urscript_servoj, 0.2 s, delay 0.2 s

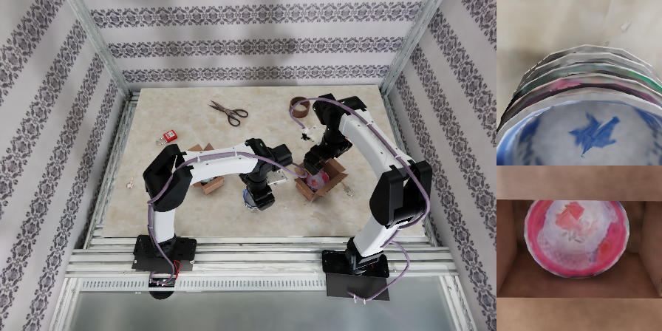R joints 21 97 87 -81 0 -22, 277 -193 160, -1 -1 -100, 69 -73 0, 92. L joints -54 108 82 -66 0 0, 185 21 80, -1 3 -100, -83 -55 -1, 80. Camera -193 -7 925, 50 6 -87, 9 -100 -2
servoj([0.3732, 1.6925, 1.5204, -1.4119, 0.0009, -0.3794]) # right
rq_move(4) # right
servoj([-0.9506, 1.8779, 1.4238, -1.1446, 0.0078, -0.0043]) # left
rq_move(35) # left

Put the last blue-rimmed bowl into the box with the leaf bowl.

servoj([0.3732, 1.6916, 1.5204, -1.4119, 0.0009, -0.3794]) # right
rq_move(1) # right
servoj([-0.8126, 1.7413, 1.5866, -1.4346, -0.0006, 0.1155]) # left
rq_move(72) # left
